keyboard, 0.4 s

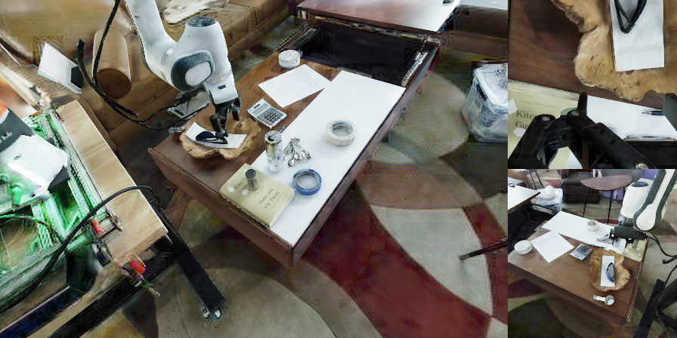R -148 592 644, 1 100 3, 45 -3 89, 74. Camera 746, -9 79 61, 99 12 0

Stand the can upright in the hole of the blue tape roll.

> d42 r12 s21 e3 z8
